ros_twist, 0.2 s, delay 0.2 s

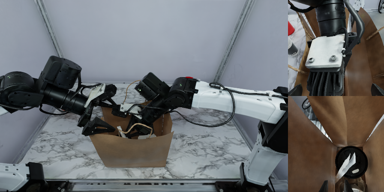R 122 51 226, -13 66 -74, 99 5 -13, 22. L 121 101 310, 7 -82 -57, -100 -7 -4, 94. Camera -176 7 647, 77 -1 -64, 0 -100 2

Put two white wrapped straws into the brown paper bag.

right_twist: {linear: {x: 0.000, y: -0.071, z: 0.091}, angular: {x: 0.04, y: -0.09, z: -0.02}}
right_gripper: {position: 0.022}
left_twist: {linear: {x: 0.000, y: 0.000, z: 0.000}, angular: {x: 0.00, y: -0.02, z: 0.00}}
left_gripper: {position: 0.094}
